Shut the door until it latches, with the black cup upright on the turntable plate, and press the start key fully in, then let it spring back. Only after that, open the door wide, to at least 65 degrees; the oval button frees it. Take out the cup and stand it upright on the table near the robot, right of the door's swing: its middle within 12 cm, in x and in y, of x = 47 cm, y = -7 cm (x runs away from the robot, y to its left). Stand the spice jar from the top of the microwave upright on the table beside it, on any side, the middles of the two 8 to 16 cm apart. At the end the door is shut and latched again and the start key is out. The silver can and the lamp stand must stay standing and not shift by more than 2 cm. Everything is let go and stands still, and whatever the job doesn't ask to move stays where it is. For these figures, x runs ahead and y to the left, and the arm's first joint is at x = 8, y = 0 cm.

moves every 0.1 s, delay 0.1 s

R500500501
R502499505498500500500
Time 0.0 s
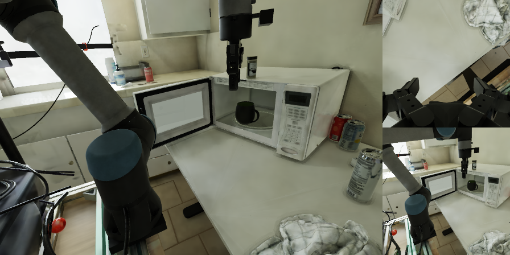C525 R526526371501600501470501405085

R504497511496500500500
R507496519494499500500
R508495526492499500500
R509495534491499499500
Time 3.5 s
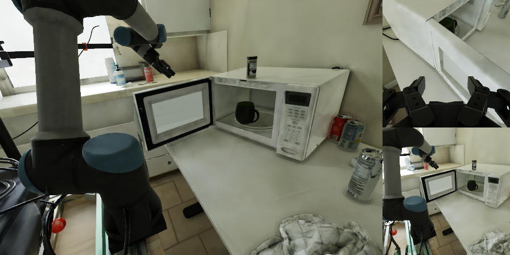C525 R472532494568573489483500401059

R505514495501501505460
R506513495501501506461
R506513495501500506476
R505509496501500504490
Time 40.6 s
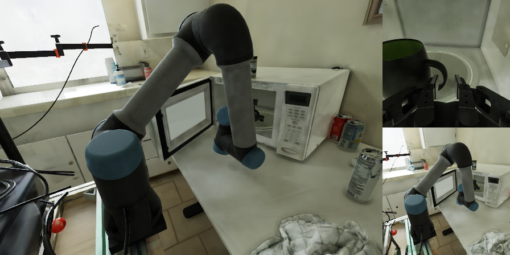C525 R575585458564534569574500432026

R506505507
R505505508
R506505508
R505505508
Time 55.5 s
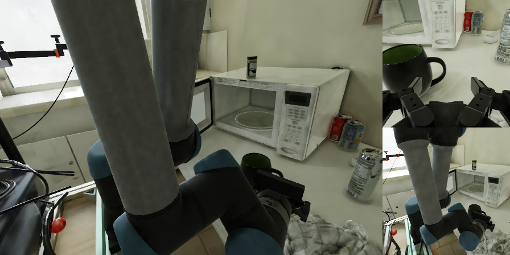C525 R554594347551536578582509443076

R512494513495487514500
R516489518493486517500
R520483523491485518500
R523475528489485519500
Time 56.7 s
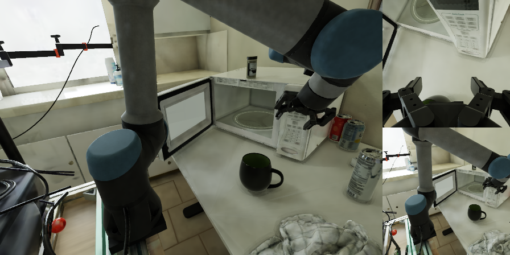C525 R573558383491582556586535463076

R495452540489500500500
R494463531492500500500
R495477519495500500500
R498490509
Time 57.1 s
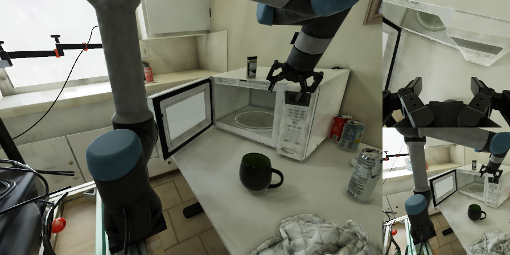C525 R572541396490589544586530459076

R499497503
hold
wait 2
R500498505
R502493516497501499500
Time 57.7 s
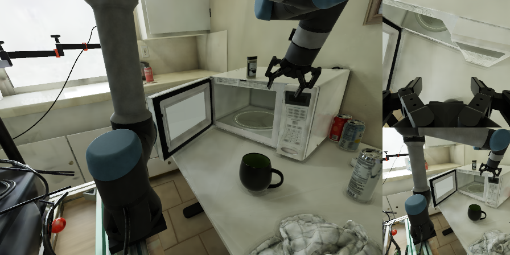C525 R572539398490590543586529458076

R504486532494501498500
R504478550491502496500
R502472564490503495500
R498466575490505493500
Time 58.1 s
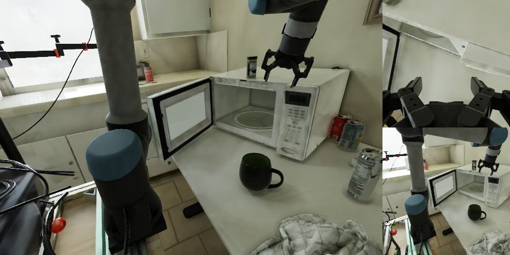C525 R573533410494593536586523455076

R493462582492506491500
R487460584494506490500
R482461581496506490500
R479465572498506491500
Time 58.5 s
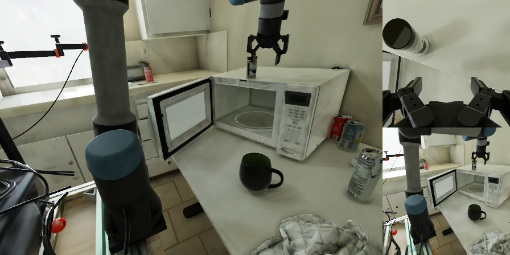C525 R569519440507596526584508447076

R480472557500505492500
R487482536501503495500
R495493516
R500500504
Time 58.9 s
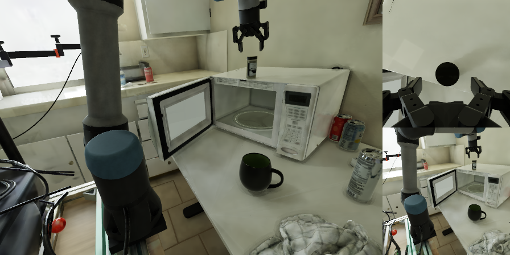C525 R563509458517595525582501442076

R500502501
R500502501
R501502501
R501502501
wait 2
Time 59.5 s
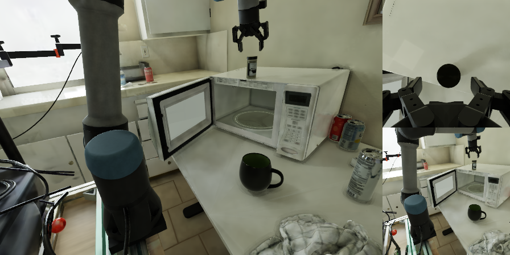C525 R563509459517595525582501442076

hold
R501507500
R501513501
R502517501
R502517501
R502516501
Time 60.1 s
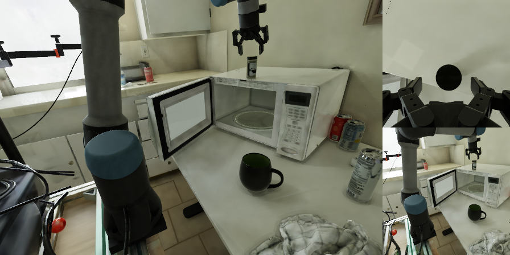C525 R564513459517595525582501442076

R502516501
R503516501
R503516500
R502515500
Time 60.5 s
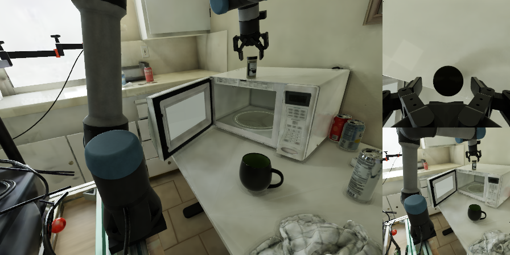C525 R564518460518595525582501442076

R502514500
R502512500
R502511501
R502509501
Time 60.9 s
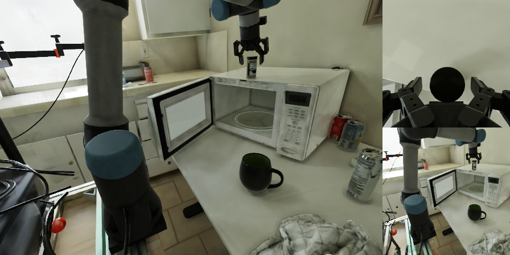C525 R565523460518595525582500442076

R502509501
R501508501
R501507501
R500504500500500500460
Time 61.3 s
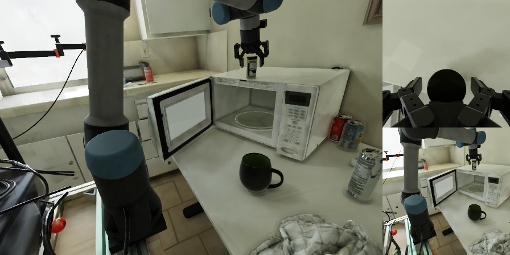C525 R566526461518595525582500442076

R500502500500500500460
R500501500500500500460
R500500500500500500460
R500500500500500500460
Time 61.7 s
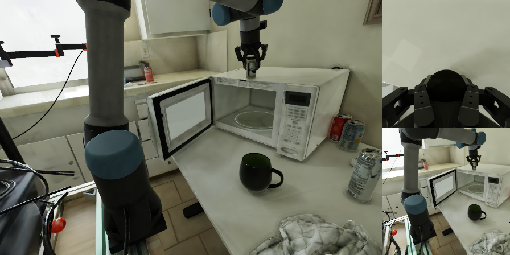C525 R566526461517595525582501442042

R500500500500500500460
R500500500500500500460
R500500500500500500460
hold
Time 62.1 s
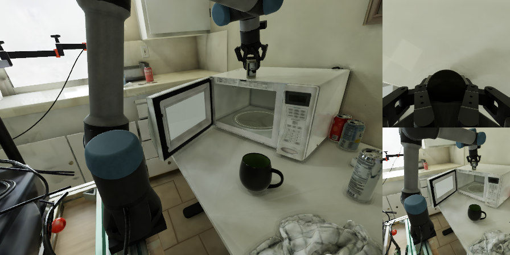C525 R566526461517595525582501442041

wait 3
R500497500
R500495500
R498490498
R496486496
R495483496
R497488497
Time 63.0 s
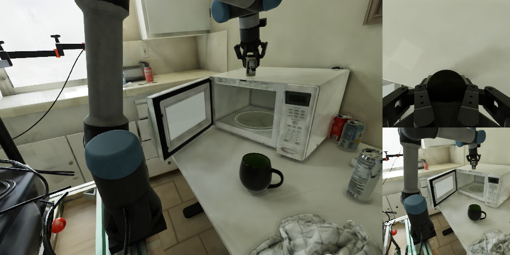C525 R565524460517595525582501442041

R499493499
R500497499
R501497499
R501497499
R500497500
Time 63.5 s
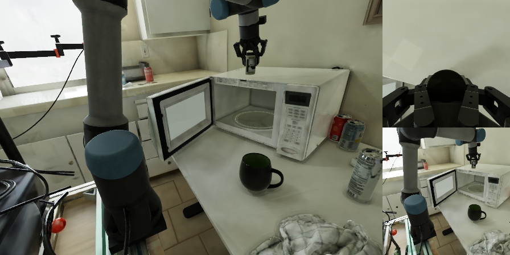C525 R564522460517595525582501442041

hold
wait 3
R498500491
R492502468500502500490
R483506440
